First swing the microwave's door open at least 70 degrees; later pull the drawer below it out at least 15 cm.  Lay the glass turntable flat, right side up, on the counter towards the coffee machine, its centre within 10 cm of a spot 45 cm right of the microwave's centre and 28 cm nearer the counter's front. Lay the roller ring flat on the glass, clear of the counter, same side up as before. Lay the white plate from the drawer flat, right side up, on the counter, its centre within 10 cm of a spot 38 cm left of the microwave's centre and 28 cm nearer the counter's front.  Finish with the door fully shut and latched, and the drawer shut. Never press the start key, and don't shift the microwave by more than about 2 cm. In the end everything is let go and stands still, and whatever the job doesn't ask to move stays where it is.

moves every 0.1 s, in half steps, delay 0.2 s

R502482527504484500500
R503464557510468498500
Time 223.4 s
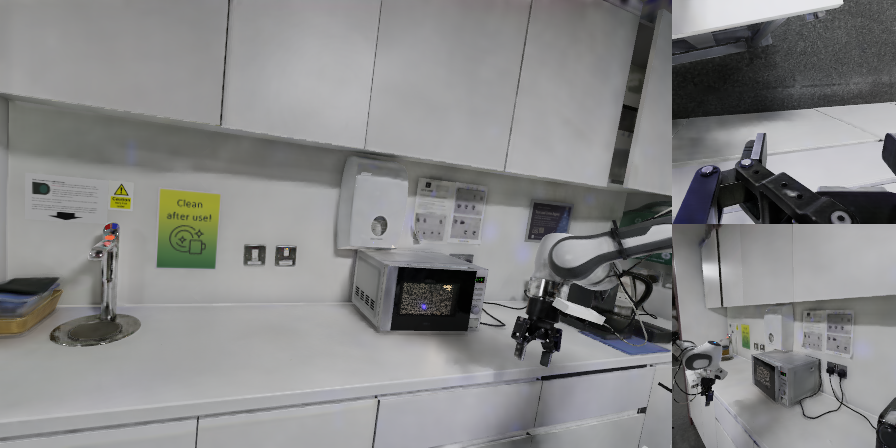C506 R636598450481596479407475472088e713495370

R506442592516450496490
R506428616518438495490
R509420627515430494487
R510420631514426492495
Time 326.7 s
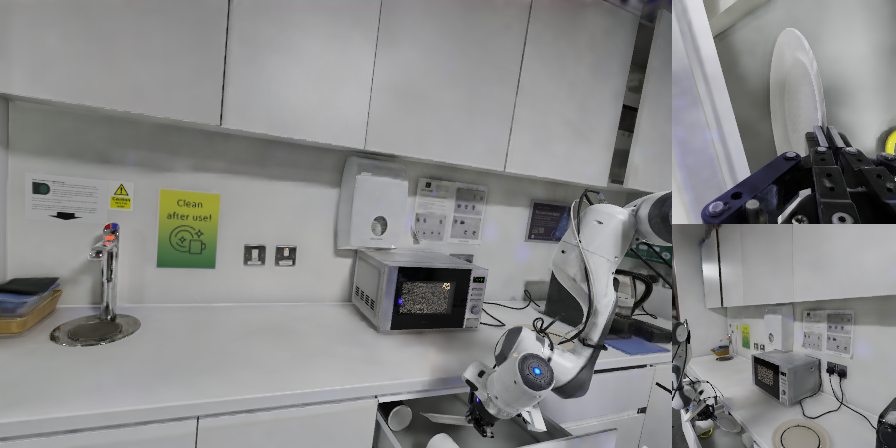C506 R608645461499577563501563423005e668495416

R529398416516518498496
R521392417519514499496
R510386417519510499496
R492380424521508498496
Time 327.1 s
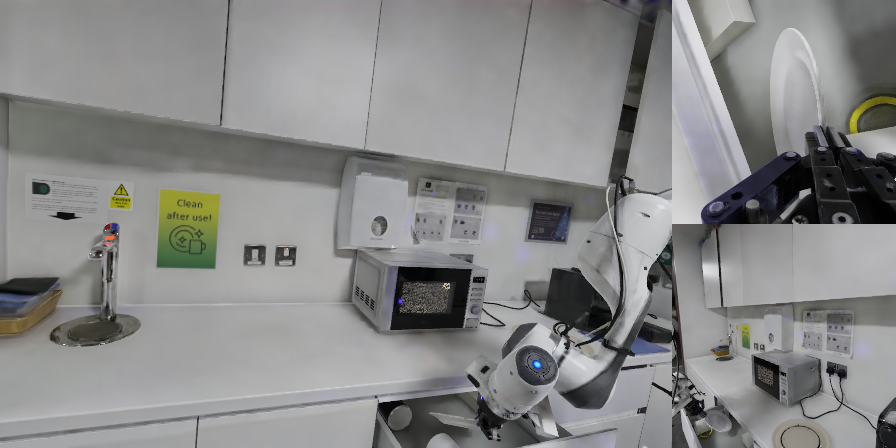C506 R608634445510578562489563423005e674491402

R480374433521506498496
R458360454523504498496
R442350473525502497496
R429352489526500496496
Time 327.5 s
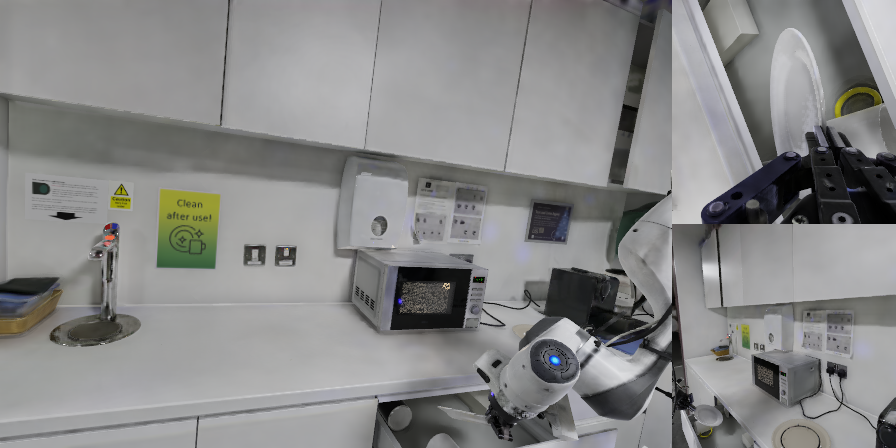C506 R605621432513575565486566426005e682489391

R423360496526498494496
R412392511526494494496
R400422524528490494496
R381462548530484495496
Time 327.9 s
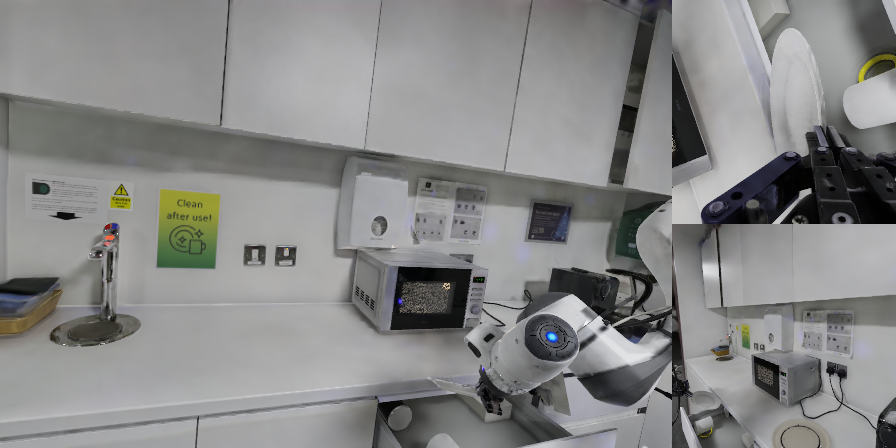C506 R595604429513569571486572432005e685489387

R368496564530482495496
R358518577532482498496
R353528581532482500496
R349530580533482502496
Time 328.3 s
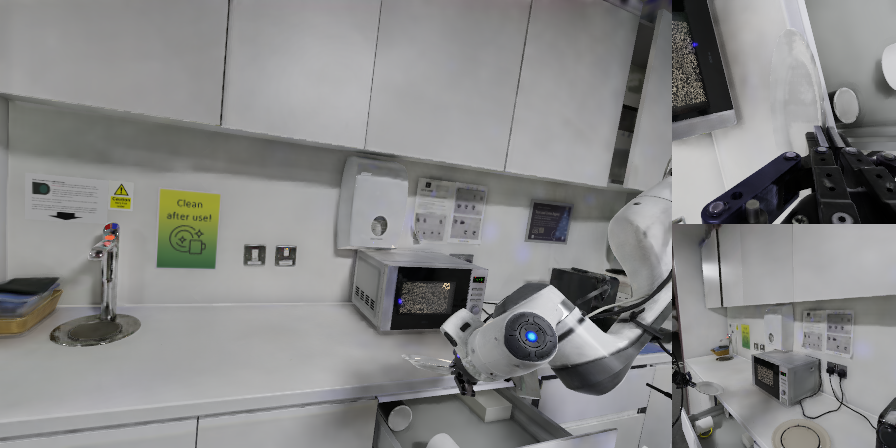C506 R578596435505559581495581442005e674491395

R347526581533482502496
R349524576533482502496
R353522570534482504496
R374526557529486504496
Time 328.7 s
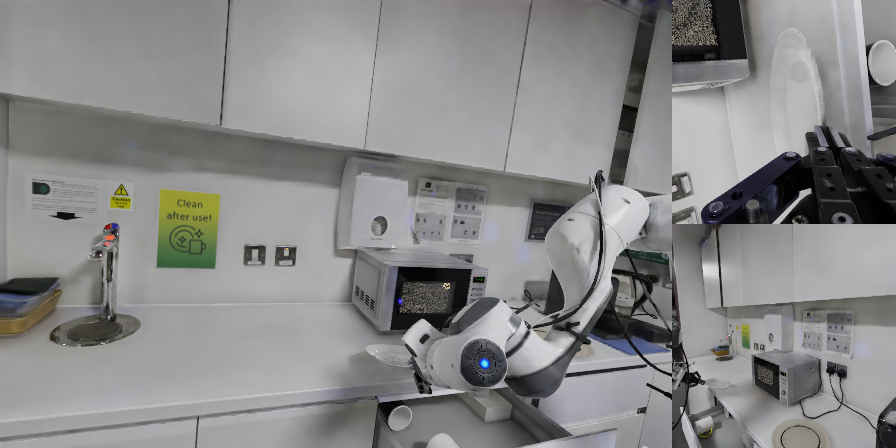C506 R560601446496550587502587451005e658498408

R397532549525490503496
R421538539520494503496
R438542533517498504496
R455536522515500505496
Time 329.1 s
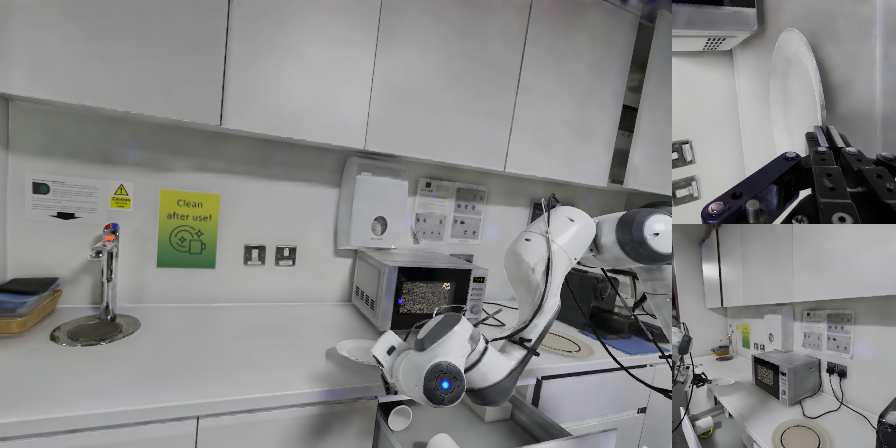C506 R542608457488541590506591459005e644509417

R466528513515500505496
R477528501510500505496
R485530495508500505496
R489524494508500505495
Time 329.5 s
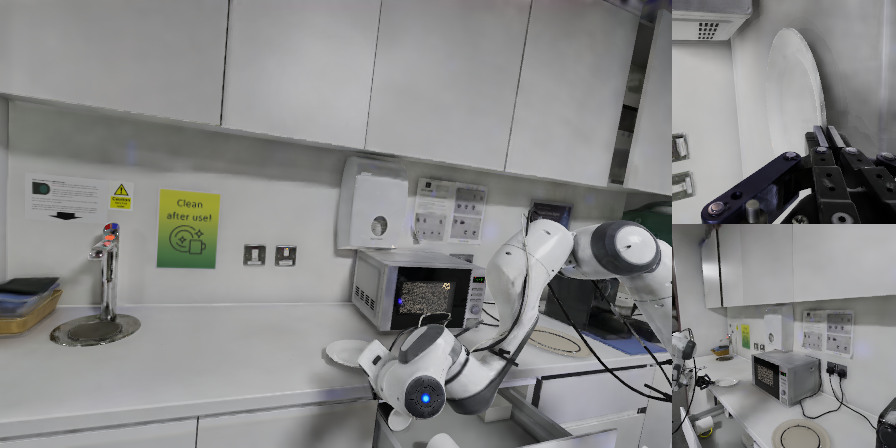C506 R535615462487538592507592463005e638517420

R491520493508500505495
R491516493506500504495
R493514492506500504495
R493514492506500504495
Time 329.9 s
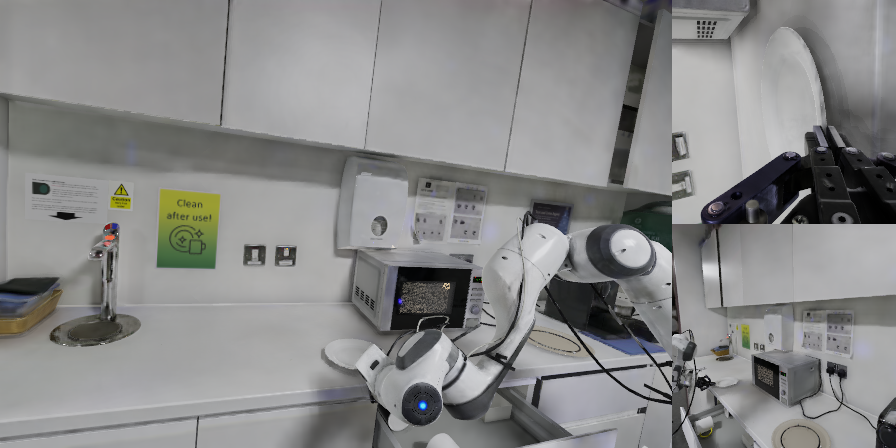C506 R535617462487537592507593464005e636518420

R493514492506500504495
R493512492506500504495
R493510494
R496506495
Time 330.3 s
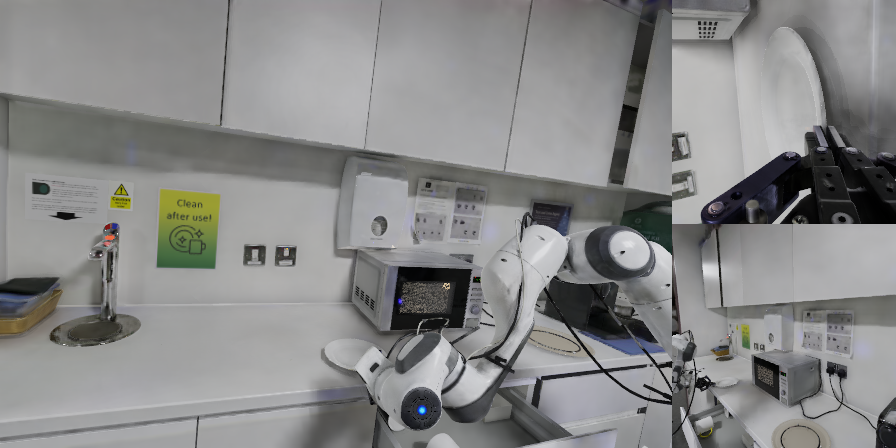C506 R535617462487536592506593465005e636519420

R499506496
R499506498
R499506498
R499506498
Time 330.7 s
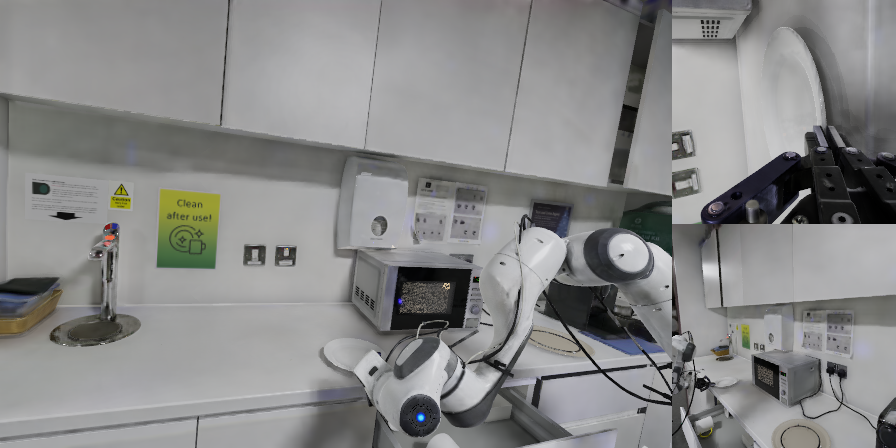C506 R534618462486533593505594467005e634520419

R501506497
R501506497
R501506497
R501506497
R501506497
R501506497
R501506497497500499514
R501506497497500499510
R501506497497500499509
hold
R502506499
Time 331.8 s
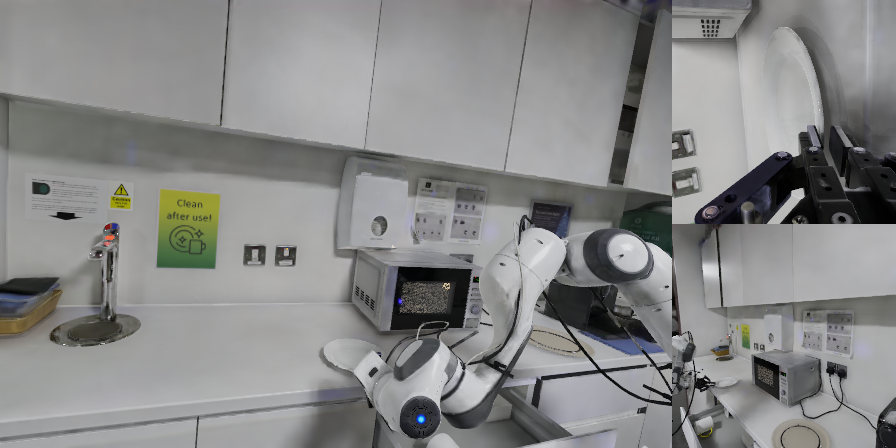C506 R534618462486533593505594467014e634520419

R502504499
R502504499
R502504499
R502504499
R502504499
R502504499
R502504499
R502498495
R505492490
R505486479
R507480469
R512472448
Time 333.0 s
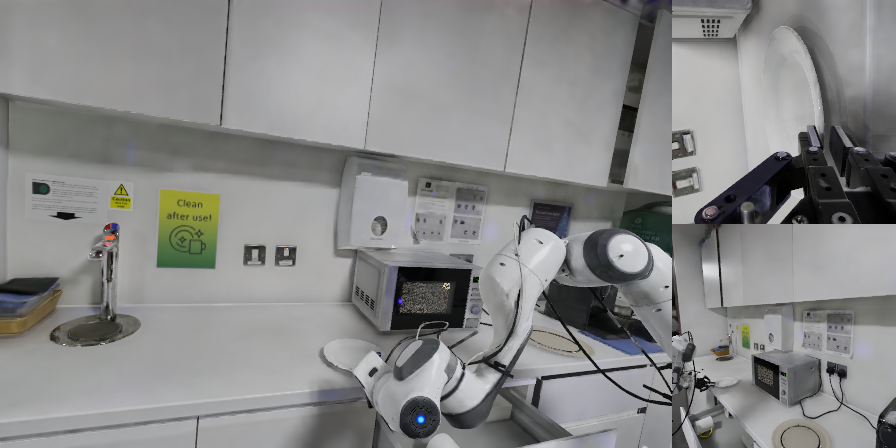C506 R533618461486533593505594467015e634521418

R519462433
R543460412495498498500
R567458401495496498500
R601456394492492497493
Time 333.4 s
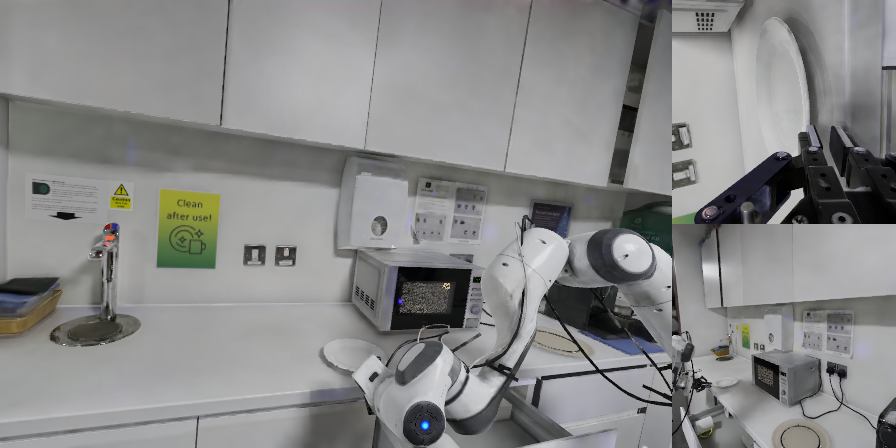C506 R532619454484536592505593465015e634520417

R624454389492488495493
R641456387490484495490
R646460390488482496500
R650470399488482496494
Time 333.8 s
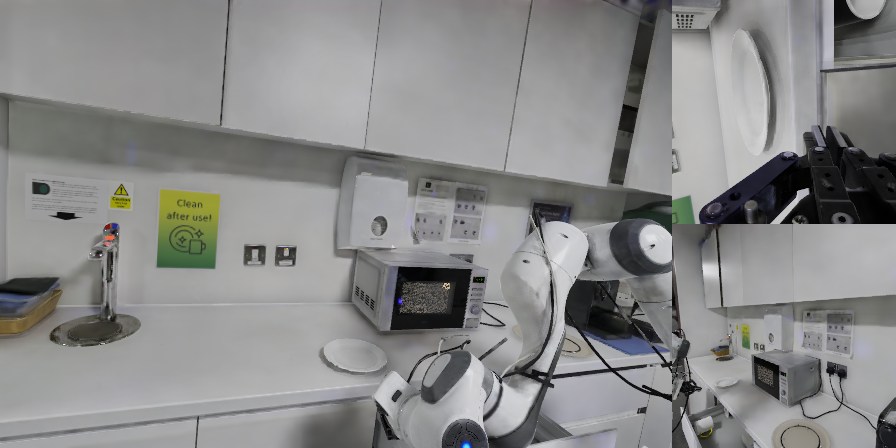C506 R540620437482542589508591459008e637515413

R651480407490486495500
R649496414492490497500
R646510417493494498500
R635524428495498498500
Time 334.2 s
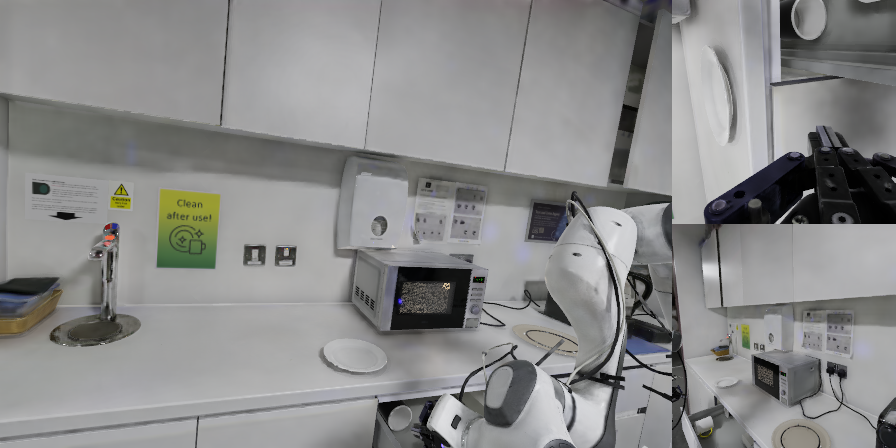C506 R559623414475553581516585450001e648504405

R625534436495498498500
R595546467e513492472
R567556495e488508485
R540558521
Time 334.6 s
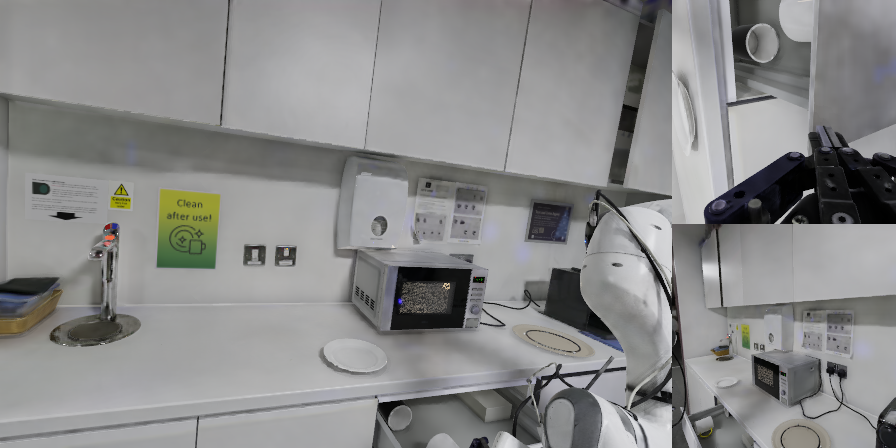C506 R578631399474558577519581445001e652501401

R519562533
R507550534
R501536530
R495512521
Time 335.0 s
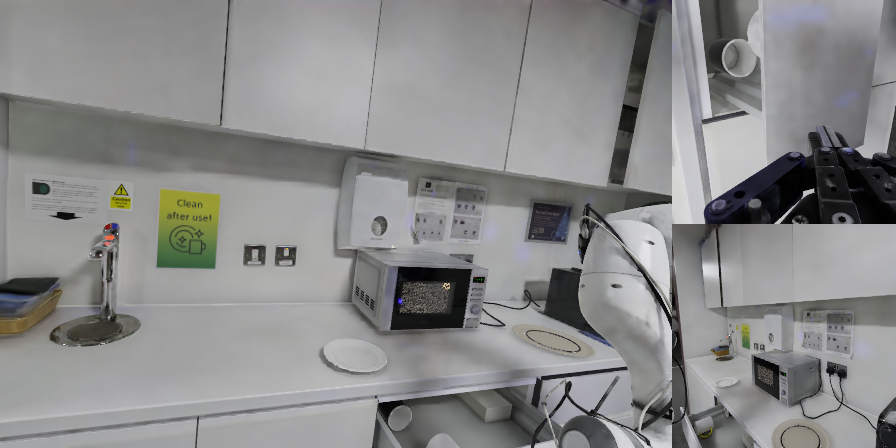C506 R585642399474559577519581444001e647504400

R491492514506500504500
R487478511506500504500
R487472511506498504500
R490470513508498503500
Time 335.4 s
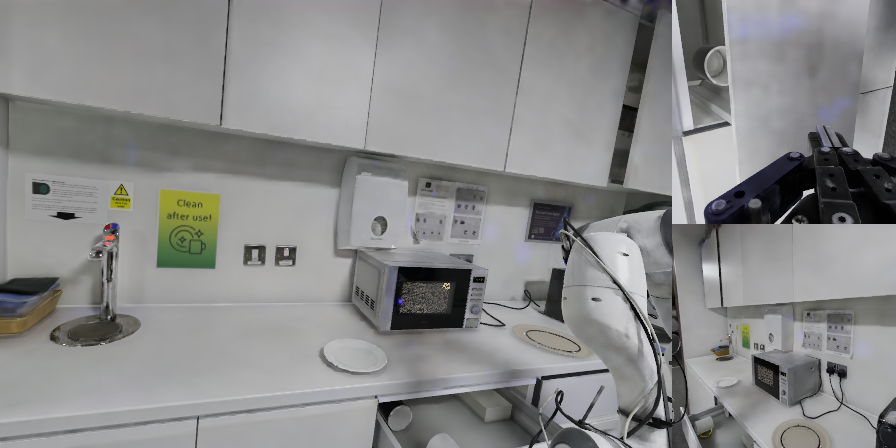C506 R586648401476560576519580443001e642508403

R492470514508498503500
R492472514508498503500
R494474513508498503500
R497480510
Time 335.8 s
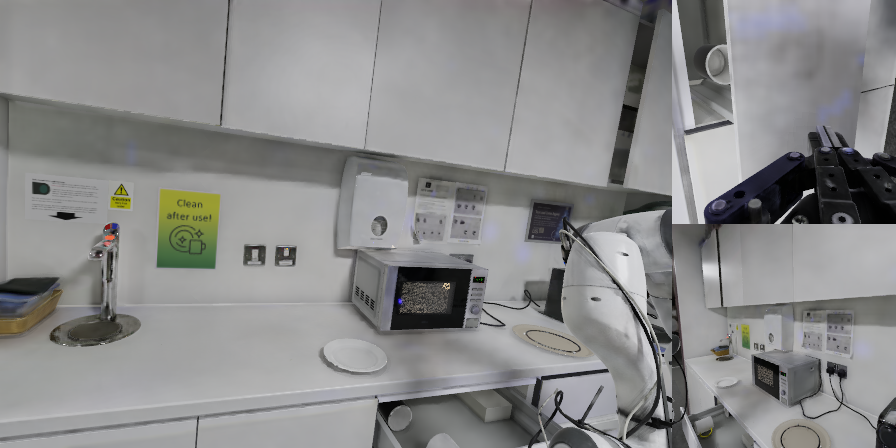C506 R586648401476560576519580443001e642508403

R500486506
R504494505
R506498504
R505502502
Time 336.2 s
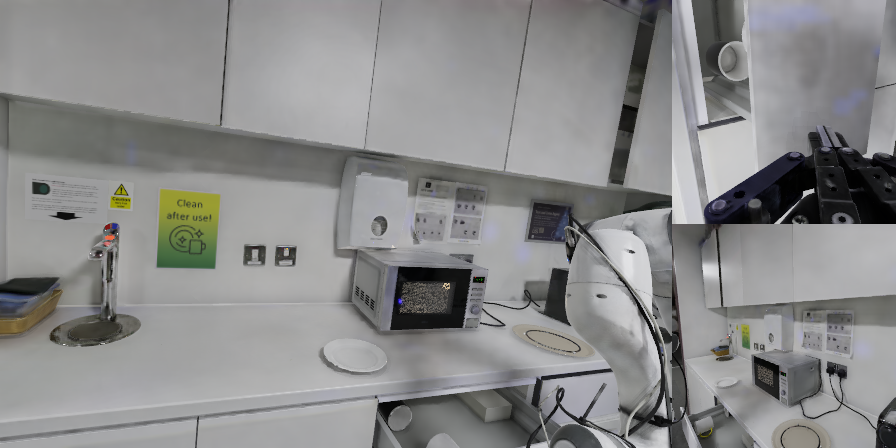C506 R584645402474557578517582445001e644507402

R503502501
hold
hold
hold
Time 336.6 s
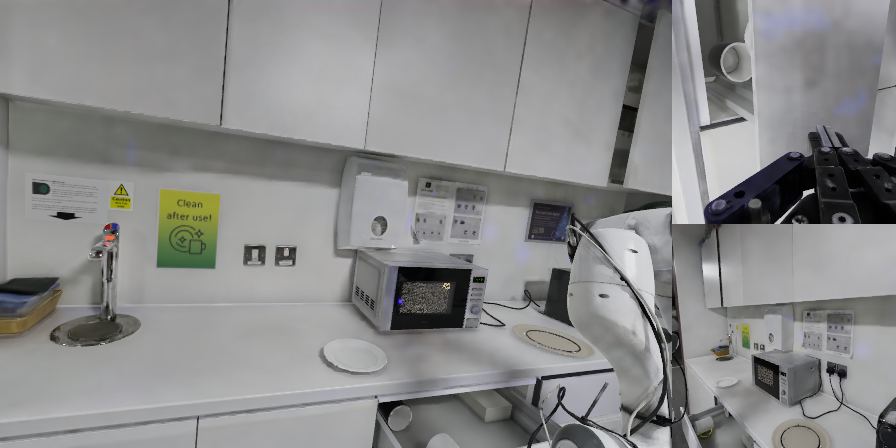C506 R585645403474557578518582446001e644506401

R496502512
R490502525
R487502537
R484502543
R483504545
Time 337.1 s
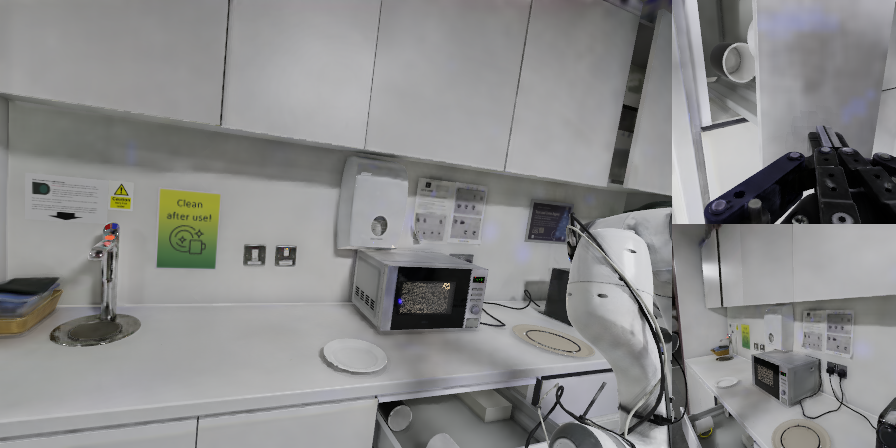C506 R584644404474556579518583447001e644506402

R484506543493500498500
R484508543493500498500
R484508543493500498500
R482506554
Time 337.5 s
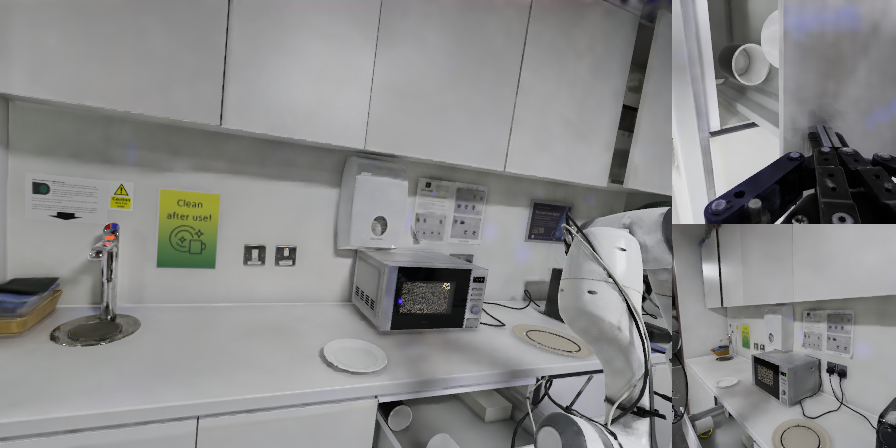C506 R582644411474555579518583448000e645506404

R479506566
R472504588
R466504606
R461504620
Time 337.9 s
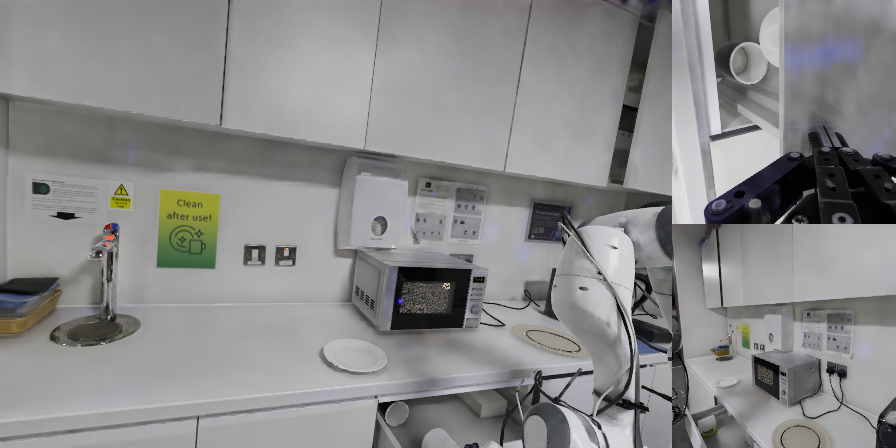C506 R580644416474556579518583447000e645506406

R458504630
R456504635
R456504635
R457504633
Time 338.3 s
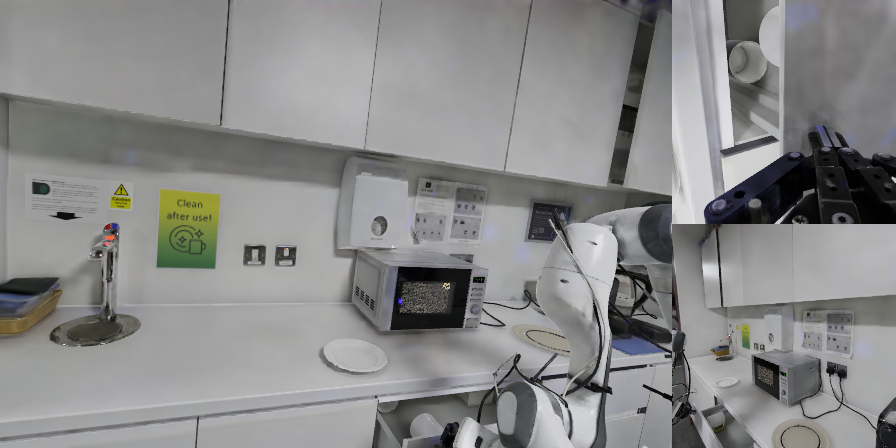C506 R575644432473556578518583447000e647506411

R457508626
R463512603
R468516579
R473522558
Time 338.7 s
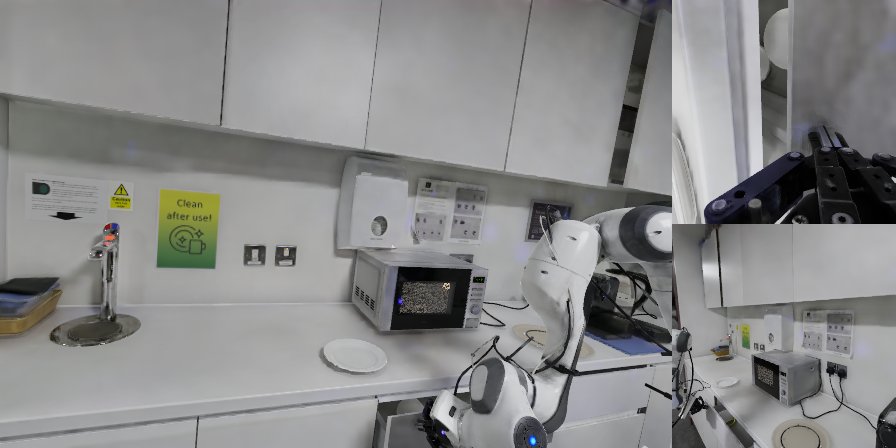C506 R570642450474556579518583447000e648506417

R476524544494500500500
R479526534494500500500
R482526531493500498500
R482526531493500498500
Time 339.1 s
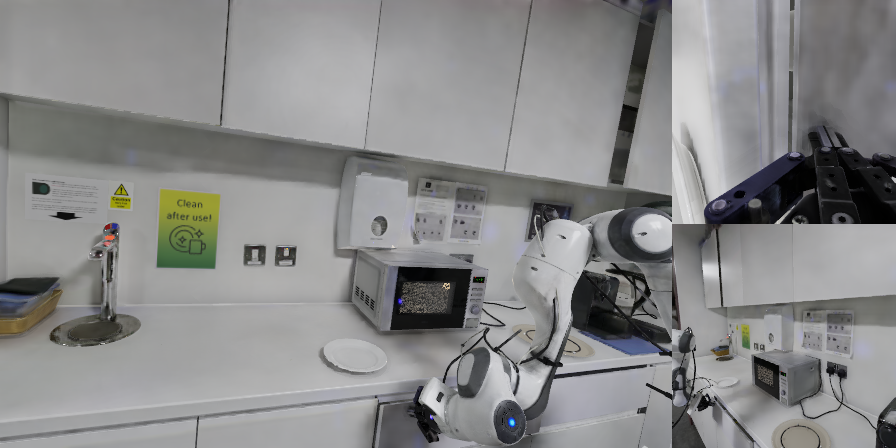C506 R567642459474555579518584448000e648507420

R483526533493500498500
R483526533494500500500
R483526534494500500500
R485526527494500500500
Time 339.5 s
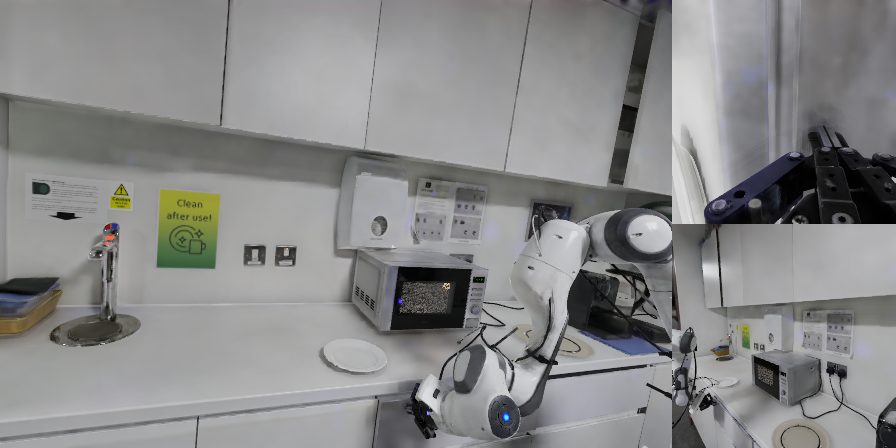C506 R566642462474555579519583448000e648508421

R486526520492502501500
R488526518494502500500
R488524520494502500500
R488524520494502500500
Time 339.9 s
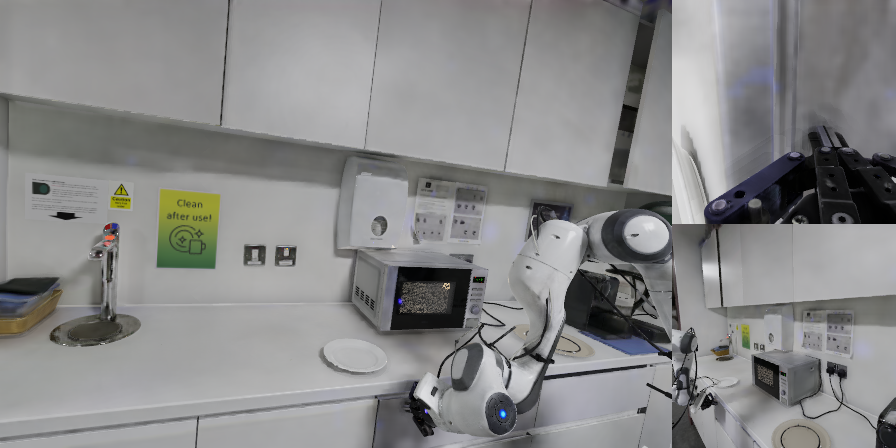C506 R565642464473555579519583448000e648508422

R490524519494502500500
R491522521
R493516520
R500500500500500500500
hold
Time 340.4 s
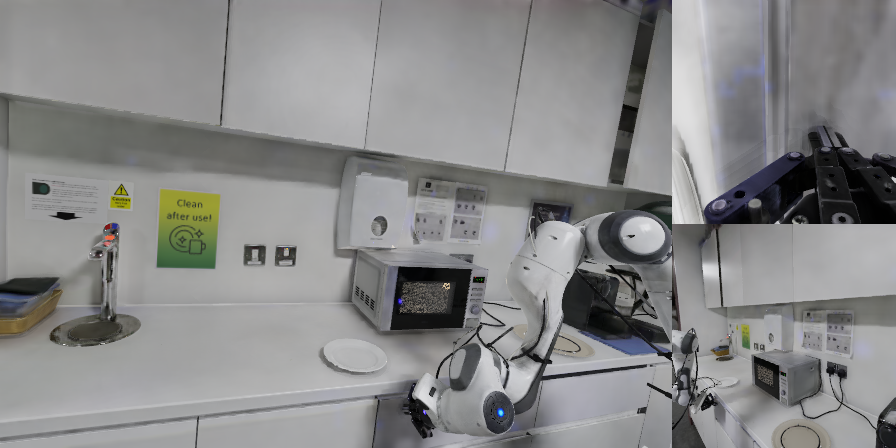C506 R564643463473557578519582446000e648509423

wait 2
R507498480
R515498460
R522492440500500500514
R528484423500500500512
R536468417502502499540
R541452422503504501533
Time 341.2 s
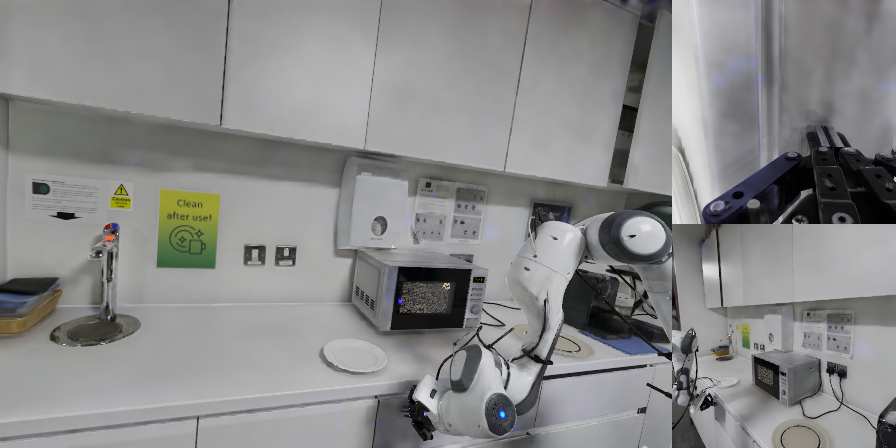C506 R564644460473558577520582446008e648508422

R543440429504504500540
R544436436504504500540
R544442447504504500540
R541452456504502500540
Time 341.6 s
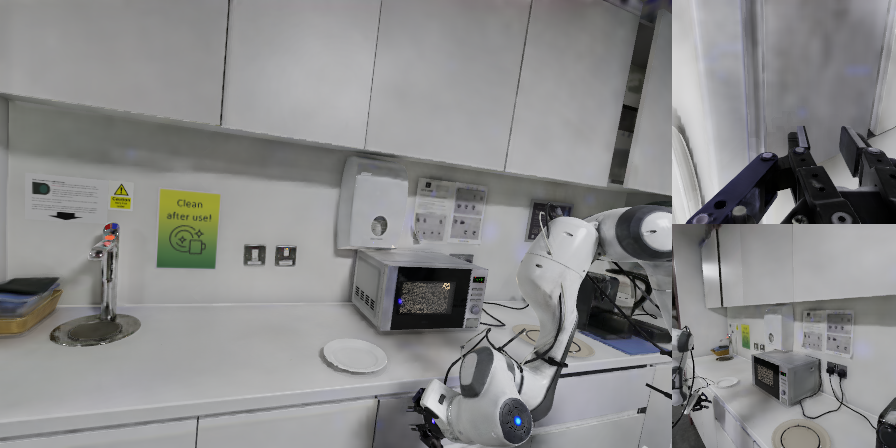C506 R566640451472559576519581444035e650505418

R537466468506502500539
R534478478504502499530
R530486484504504499522
R527490485504504499513
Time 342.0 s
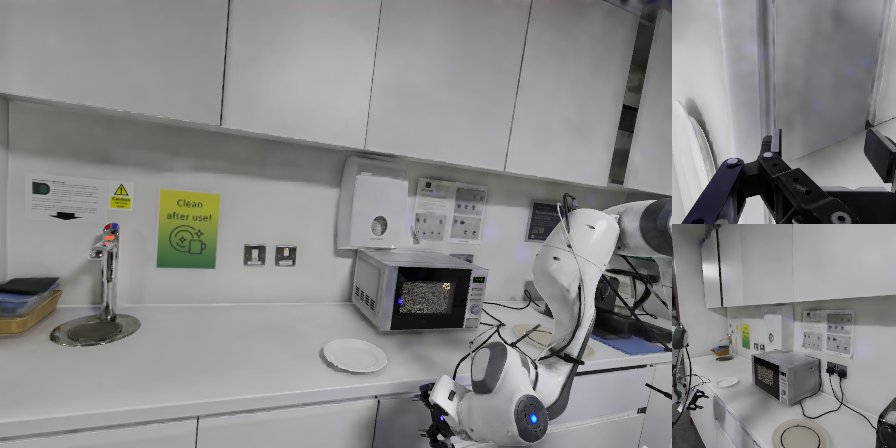C506 R567635446472558576519581445071e654502414

R526492484
R524492484
R520490486
R513490490
